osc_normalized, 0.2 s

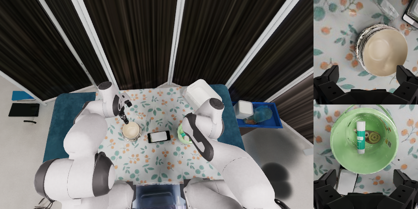R 342 -198 202, -7 20 -98, -93 -36 0, 85. L 441 215 159, -18 -12 -98, -82 -54 22, 85. Camera 70 15 1187, 41 -2 -91, -4 -100 0

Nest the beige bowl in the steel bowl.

done
